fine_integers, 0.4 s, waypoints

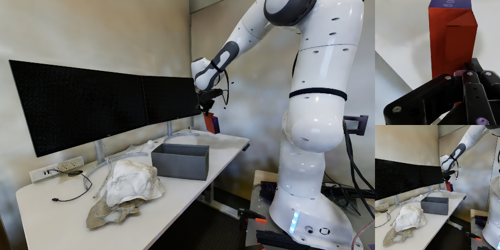R 439 -383 283, 1 -43 -90, 68 66 -31, 3. Camera 121 523 430, 44 -87 -22, -89 -45 -3
43939,-38322,28324,10665,27022,-6128,284

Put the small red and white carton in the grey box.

44749,-26614,28839,4516,27801,-5046,25
